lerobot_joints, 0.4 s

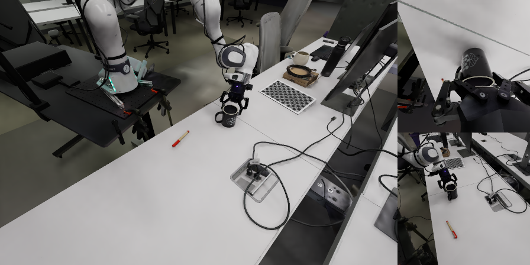R joints 59 61 -34 -99 7 136 120, 553 173 70, 1 -52 -85, 100 1 0, 87. Camera 741 -531 681, -32 60 -73, 88 48 0
{"j1.pos": 59.2, "j2.pos": 61.3, "j3.pos": -34.3, "j4.pos": -99.4, "j5.pos": 6.6, "j6.pos": 135.7, "j7.pos": 120.2, "grip.pos": 100}

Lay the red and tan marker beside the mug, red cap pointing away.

{"j1.pos": 61.4, "j2.pos": 53.6, "j3.pos": -36.0, "j4.pos": -105.4, "j5.pos": 5.9, "j6.pos": 135.2, "j7.pos": 118.9, "grip.pos": 100}
